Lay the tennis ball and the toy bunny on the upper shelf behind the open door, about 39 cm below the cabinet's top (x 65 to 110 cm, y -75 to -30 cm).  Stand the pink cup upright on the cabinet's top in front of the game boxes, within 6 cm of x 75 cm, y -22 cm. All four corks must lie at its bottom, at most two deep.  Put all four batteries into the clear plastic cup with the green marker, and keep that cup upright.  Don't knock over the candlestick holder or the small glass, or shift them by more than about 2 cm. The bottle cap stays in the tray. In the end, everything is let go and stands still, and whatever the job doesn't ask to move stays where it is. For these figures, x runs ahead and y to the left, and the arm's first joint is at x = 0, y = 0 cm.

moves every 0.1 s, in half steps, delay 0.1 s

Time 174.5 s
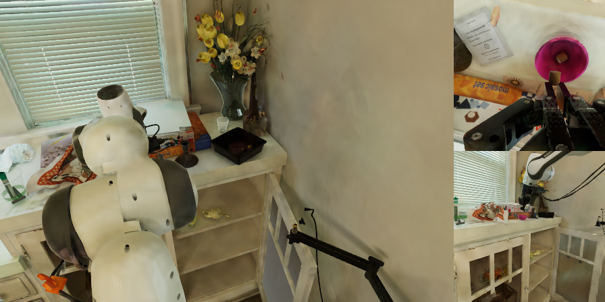C535 R420664464497592538412516455010e461582329

R494554490
R493534488503500505490
R493518488503500505490
R492508486503500505514
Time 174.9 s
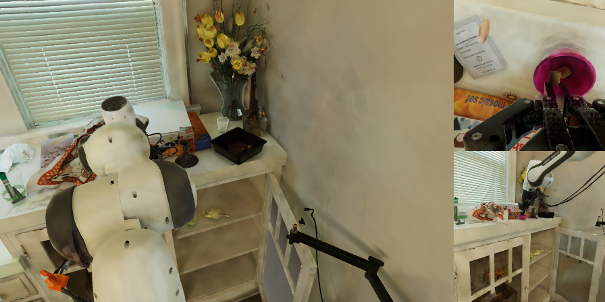C535 R420670464497592538412515455010e461583330

R494504485503500505508
R494504485502500503508
R494504485
R495504484
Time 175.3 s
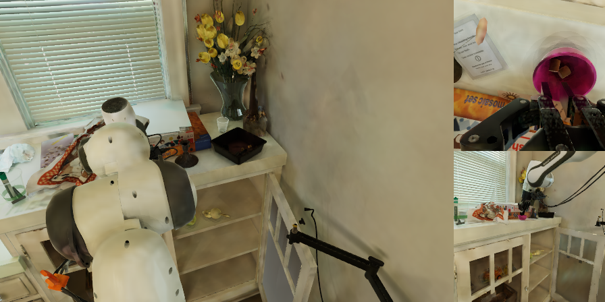C535 R419670465496592539412515455018e461583330

R495500484
R498496485
R498494489
R500496493
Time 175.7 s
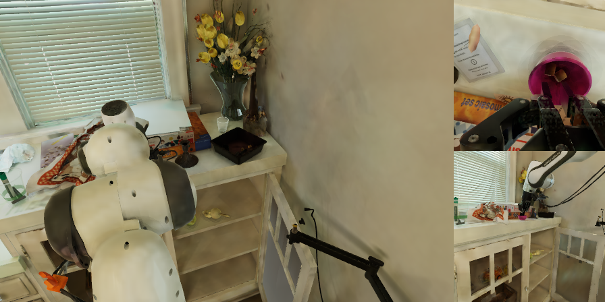C535 R419671463495592539412515455018e461582329

hold
hold
R499476503
R499450505
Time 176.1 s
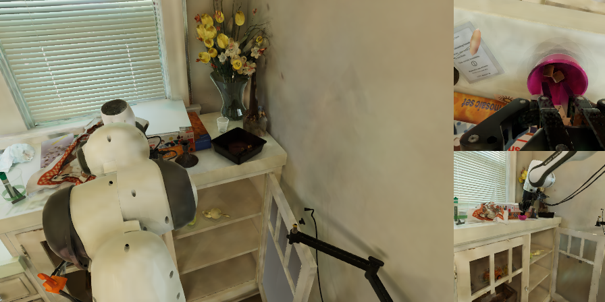C535 R419670462495592539412514455018e462581328

R499422503499492498518
R497404499496484493518
R499426498495484491515
R500456500494488494506
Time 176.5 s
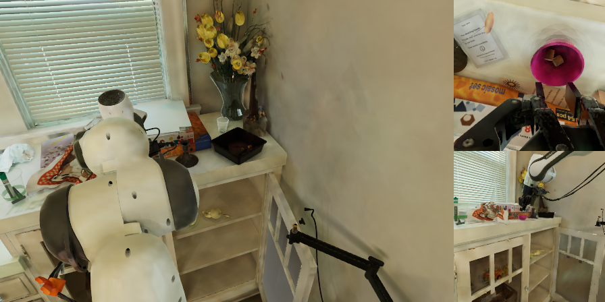C535 R418658462494591540413516453036e462579326

R502486503495492496500
R504502507495494496500
R504506507495494496500
R505506509495494496500
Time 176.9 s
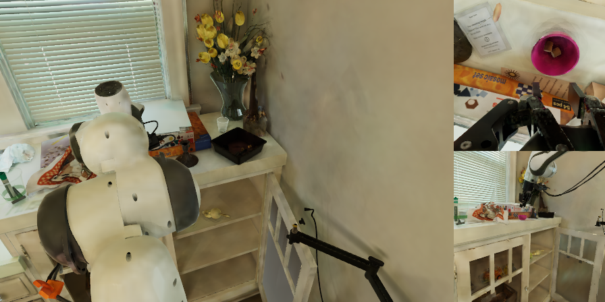C535 R419656461494592540414516451036e463578325

R502504511496496498500
R500502512
R497502511
R497502506
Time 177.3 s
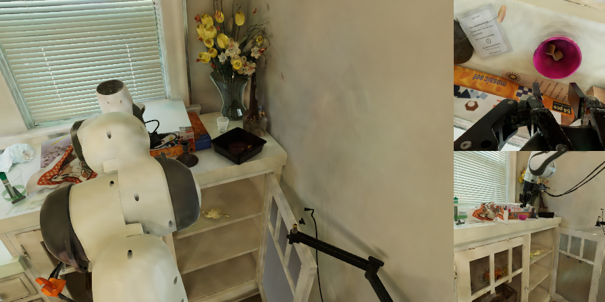C535 R419656462495592538416516449036e463579326

R498500504
hold
hold
hold
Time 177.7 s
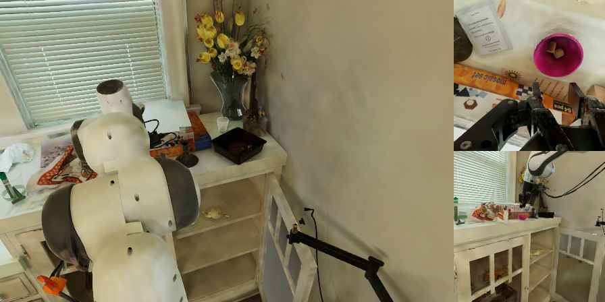C535 R419657463495592538416516449036e463579327

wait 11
R501496495499486494500
R499492491497472488500
R498490489496460481500
R498486492495454480500
